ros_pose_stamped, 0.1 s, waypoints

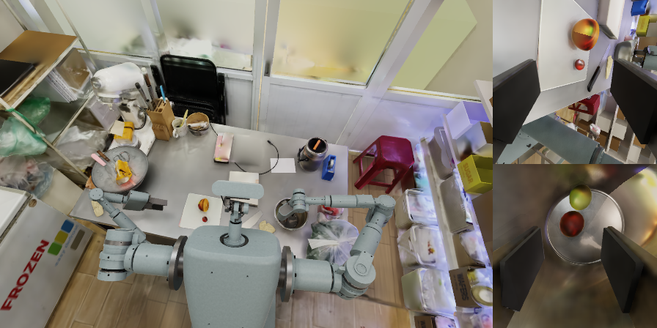R 344 -241 70, 0 0 -100, 64 -77 0, 48. L 319 411 133, 14 -83 -54, 10 -53 84, 60. Camera -134 -43 1371, 51 3 -86, 9 -100 2
right_pose: {position: {x: 0.3442, y: -0.2414, z: 0.0698}, orientation: {x: -0.940, y: -0.340, z: -0.003, w: 0.001}}
right_gripper: {position: 0.0482}
left_pose: {position: {x: 0.3187, y: 0.4114, z: 0.1330}, orientation: {x: 0.875, y: 0.080, z: 0.038, w: 0.476}}
left_gripper: {position: 0.0595}

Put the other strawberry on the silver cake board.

right_pose: {position: {x: 0.3442, y: -0.2414, z: 0.0638}, orientation: {x: -0.940, y: -0.340, z: -0.004, w: 0.004}}
right_gripper: {position: 0.0375}
left_pose: {position: {x: 0.3180, y: 0.4117, z: 0.1325}, orientation: {x: 0.873, y: 0.080, z: 0.040, w: 0.479}}
